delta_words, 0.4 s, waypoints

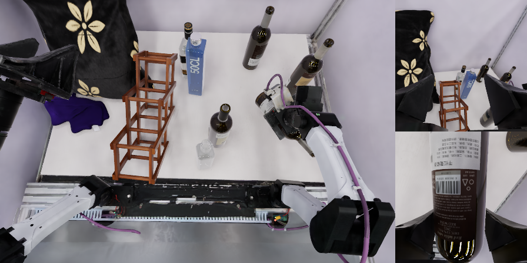R 321 724 283, 1 88 47, 81 -28 51, 74. L -239 283 243, 30 -19 94, 92 -21 -34, 84. Camera 830, 0 94 33, 100 0 0

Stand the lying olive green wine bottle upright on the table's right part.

R right 50 up 73 away 17 tipnear 9 ccw 18 tipright 29 close 41 L right 0
